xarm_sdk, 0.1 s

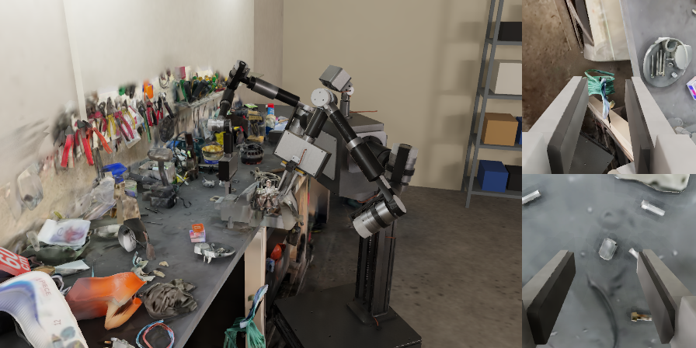R 455 -153 52, 3 3 -100, -51 -86 -4, 33. L 444 428 286, 43 -7 -90, 60 -72 34, 18. Camera 948 1616 805, -32 -88 -34, -94 34 0
right.set_servo_cartesian([455.4, -153.0, 51.7, -177.5, -0.6, -30.7])
right.set_gripper_position(340)
left.set_servo_cartesian([443.6, 427.9, 286.3, 159.2, -15.7, 45.9])
left.set_gripper_position(190)

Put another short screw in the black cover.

right.set_servo_cartesian([457.4, -183.1, 35.7, -180.0, 0.2, -40.1])
right.set_gripper_position(335)
left.set_servo_cartesian([444.0, 426.5, 284.2, 159.0, -15.6, 45.9])
left.set_gripper_position(180)
